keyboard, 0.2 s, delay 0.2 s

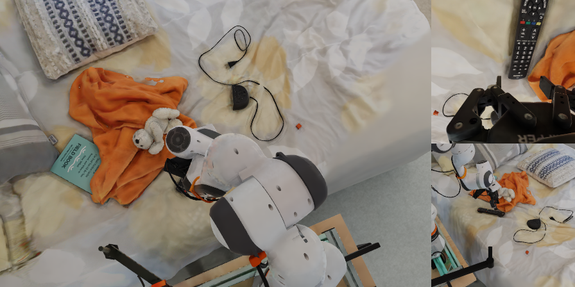R -48 1302 407, 14 97 21, -93 5 37, 68. Camera 1396, 0 95 31, 100 0 0

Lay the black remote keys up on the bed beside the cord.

> a6 f3 s9 x1
